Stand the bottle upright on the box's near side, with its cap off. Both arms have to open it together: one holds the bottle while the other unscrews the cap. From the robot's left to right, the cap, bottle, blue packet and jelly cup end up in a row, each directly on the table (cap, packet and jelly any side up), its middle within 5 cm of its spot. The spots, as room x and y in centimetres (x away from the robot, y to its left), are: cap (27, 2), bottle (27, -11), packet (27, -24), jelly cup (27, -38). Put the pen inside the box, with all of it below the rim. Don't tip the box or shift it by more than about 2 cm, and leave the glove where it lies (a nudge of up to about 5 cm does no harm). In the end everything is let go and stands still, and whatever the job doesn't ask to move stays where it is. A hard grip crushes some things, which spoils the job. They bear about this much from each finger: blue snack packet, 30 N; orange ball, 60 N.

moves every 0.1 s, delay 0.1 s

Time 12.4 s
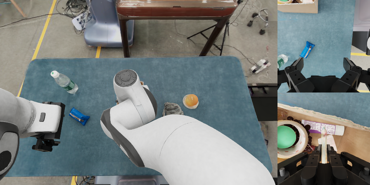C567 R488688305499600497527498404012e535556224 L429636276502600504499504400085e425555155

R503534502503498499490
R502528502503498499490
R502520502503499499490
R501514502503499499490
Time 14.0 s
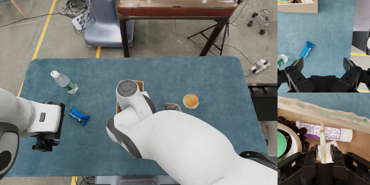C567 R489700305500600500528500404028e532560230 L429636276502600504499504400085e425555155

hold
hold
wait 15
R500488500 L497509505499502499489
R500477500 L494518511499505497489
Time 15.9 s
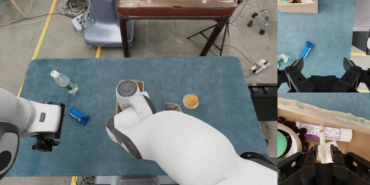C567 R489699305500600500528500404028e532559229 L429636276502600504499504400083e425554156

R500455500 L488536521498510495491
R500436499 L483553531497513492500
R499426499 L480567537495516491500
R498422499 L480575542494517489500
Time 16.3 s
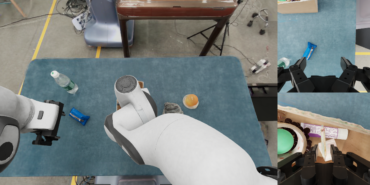C567 R490686306502600501528501404028e535555222 L424645282507600503489503401074e424551166

R502434499499500502540 L481577544493518489500
R506447500498500503540 L480576547493519490500
R521469503497501503540 L479575551494519490500
R536486508497503503540 L478575553494519491500
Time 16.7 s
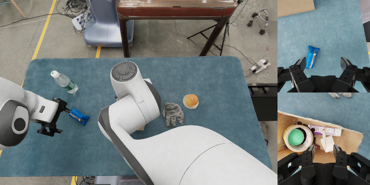C567 R492667306502600503527502404049e540550212 L418666291519598495472501404074e422547191

R555505514497504503536 L478573552495519491500
R567519516497505503527 L477572550495518492500
R572528516497505503518 L480564545496516494500
R571533517499505503509 L481556540496514494500
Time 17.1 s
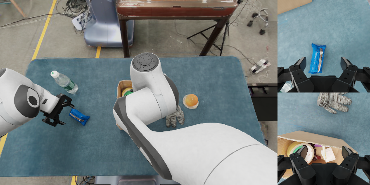C567 R511668310503600501520500402084e544550212 L413685303526596487456500410074e423551218

R569535519500505504500 L485542531497511495500
R567537521500505504500 L489531523497508495500
R567537522500505503500 L495518515498505496500
R568538524500505503500 L499509510499503497500
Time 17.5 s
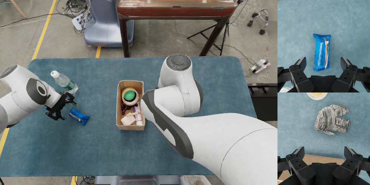C567 R534677315503600500514500401085e547551216 L408695309527595483448499414074e423558234

R568538525500505503500 L501504506499502497500
R569538526500506503500 L502502504499501497500
R567537528500505503500 L502502502499501497500
R565536530500505503500 L502503502499501497500
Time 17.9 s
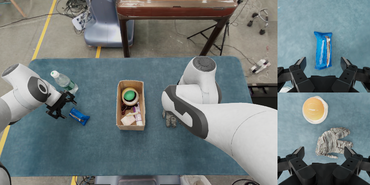C567 R556686319502600500506499400085e551554224 L408696311527595482448499415074e423559236

R556533529501504503500 L501503501
R547530528501503503500 L500503501
R533524524501502503500 L500502501
R523520521
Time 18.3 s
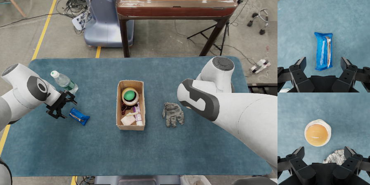C567 R573693323502600499501499400085e554558232 L408696311529594481447500415074e423560237

R512514518
R505511516
R501508514
R500508512
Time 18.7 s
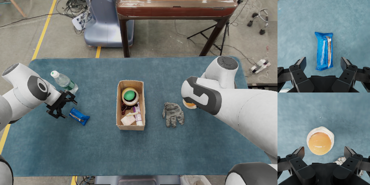C567 R576694325502600499500499400085e555560235 L408697311529594481447500415074e423560238

R500507511
R499508510
R500507509
R500506507
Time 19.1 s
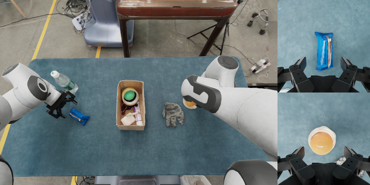C567 R575695326500600500501500400085e555561236 L408697311529594481447500415074e423560238

R500504505
R499501502
hold
R499498499
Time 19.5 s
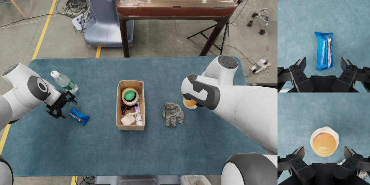C567 R576697328500600500501500400085e556562238 L408697311529594481447500415074e423560238

R499498499
R499498498
R500498498
R500498498
R500498498
R500498498
R499498498
R499498498
R499498498
R499499498
R499499497
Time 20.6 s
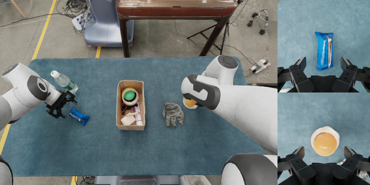C567 R576696328499600500501500400085e556562237 L408696311529594482447500415074e423560237

R499500497
R499500497
hold
hold
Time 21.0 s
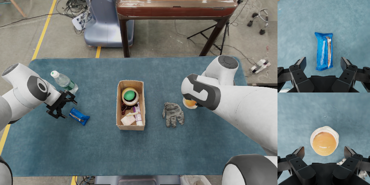C567 R575696328499600500501500400085e556562237 L409696311529594481447500415074e423560237

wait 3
R499510501 L503509497
R499519501 L507517494500499500500
R498528501 L510525493
R499535503 L512532494
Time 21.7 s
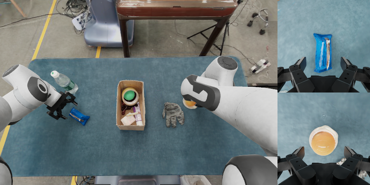C567 R575698327499600500502500400085e556562238 L410698309530593481448499415074e423560238

R500536504 L512533497
R501534505 L510533499
R502529506 L508530501
R503525507 L506527503
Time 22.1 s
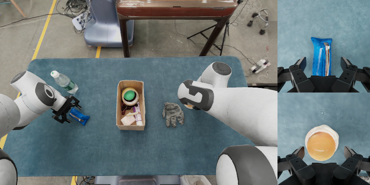C567 R574706326500600500501500400085e556565242 L413705306530593480449499414074e423562240

R503520508 L504522504
R503516508 L503519504
R503513509 L502515505
R503510509 L501512505
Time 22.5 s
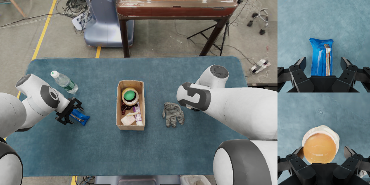C567 R574709325500600500501500400085e556567244 L414708305530593480449499414074e424563241

R503509509 L501510506
R503508509 L501510506
R503508509 L501509506
R503508509 L501509506
R503508508 L500509505
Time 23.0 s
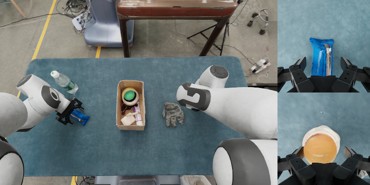C567 R574710326500600500501500400085e556568244 L414709306530594481448499414074e424564242

R502506506 L500507503
R501504503 L499504503
L499501503
L499499503
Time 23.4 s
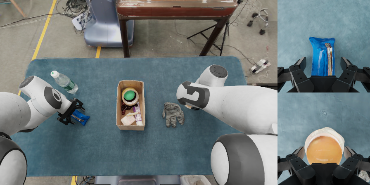C567 R575712328500600500501500400085e556569246 L414711306529594481447500415074e424565243

R499497499 L500498503
R500497499 L500498502
R500497499
R500498498
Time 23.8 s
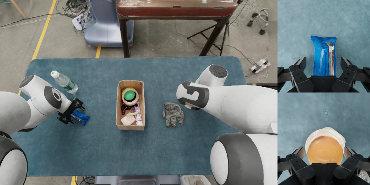C567 R575712328499600500501500400085e556569246 L414711307529594482447500415074e424565243

R500498498
R500498498
R500498498
R500498498
R500498498
R500498498
R499498498
R499499497
R499500497
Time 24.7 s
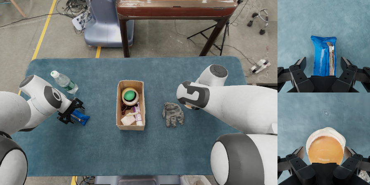C567 R575712328499600500501500400085e556569246 L414711307529594482447500415074e424565243

R499500497
hold
hold
hold
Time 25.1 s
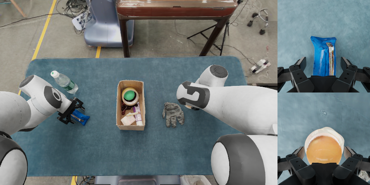C567 R575712327499600500501500400085e556569246 L414711307529594482447500415074e424565243

hold
hold
R500500501500500499460 L500500500500499501475
R500500501500500499460 L500500500500500501475
R500500501500500499460 L500500500500500501477
